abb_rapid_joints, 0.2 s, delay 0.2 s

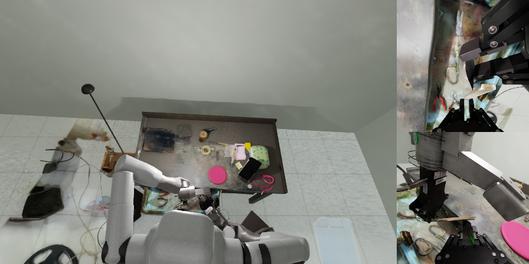R joints 9 58 -87 -110 12 -16 -40, 263 -60 62, 74 62 -26, 67 -71 20, 19. L joints -90 9 128 -107 -119 51 32, 245 43 24, -3 7 -100, -97 -24 1, 8. Camera 56 -24 1249, 48 0 -88, 5 -100 2
T_ROB_R: MoveAbsJ [9.2,58.2,-87.5,-109.6,11.5,-16.4,-40.1], vmax, fine, tool0;
T_ROB_R: g_MoveTo 19.1;
T_ROB_L: MoveAbsJ [-90.4,8.7,128.2,-107.0,-119.3,51.2,32.5], vmax, fine, tool0;
T_ROB_L: g_MoveTo 8.4;

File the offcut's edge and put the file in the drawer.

T_ROB_R: g_MoveTo 0.0;
T_ROB_L: MoveAbsJ [-95.2,-1.2,123.4,-99.4,-132.8,57.6,35.5], vmax, fine, tool0;
T_ROB_L: g_MoveTo 0.0;
